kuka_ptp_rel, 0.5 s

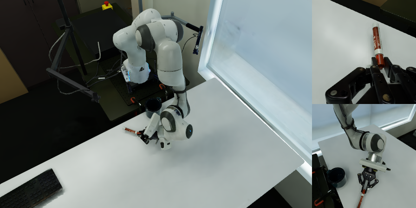R joints 1 42 -12 -116 -29 114 -23, 368 -202 29, -65 -46 -60, -58 82 1, 18. Camera 1019 -500 1237, -52 32 -79, 54 84 -1

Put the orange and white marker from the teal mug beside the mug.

PTP_REL {A1 -0.03, A2 0.72, A3 0.05, A4 0.42, A5 0.09, A6 0.25, A7 0.11}
GRIP(0.5)
